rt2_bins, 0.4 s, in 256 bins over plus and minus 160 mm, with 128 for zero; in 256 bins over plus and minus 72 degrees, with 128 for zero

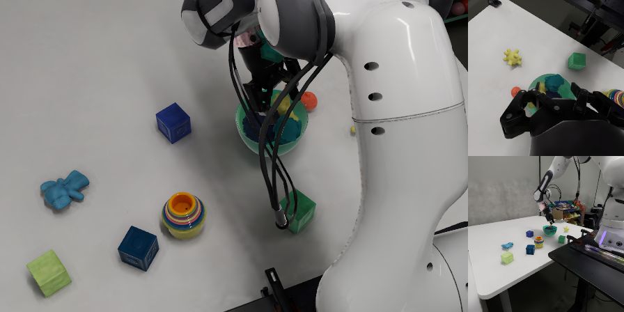R 539 -92 130, -48 -21 -85, -51 86 7, 80. Camera -180 300 1135, 53 -21 -82, -37 -93 0

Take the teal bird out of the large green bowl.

0 128 128 127 128 129 128 24
